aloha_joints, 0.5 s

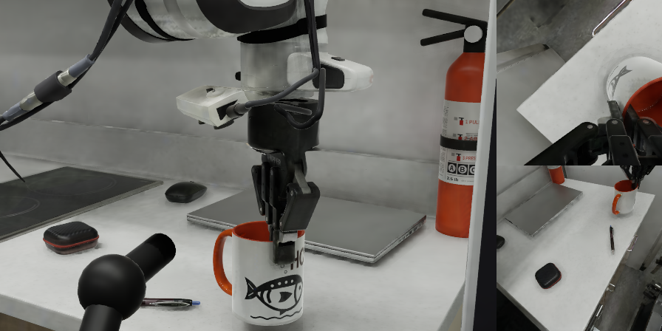R joints -19 -8 0 -139 -2 130 22, 438 -150 111, -3 -1 -100, 64 77 -3, 5. Camera -117 -449 350, 83 51 -23, 52 -85 0
[-0.324, -0.141, 0.003, -2.428, -0.039, 2.261, 0.387, 0.06]

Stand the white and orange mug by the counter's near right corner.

[-0.369, -0.096, -0.092, -2.345, -0.029, 2.258, 0.009, 0.00]
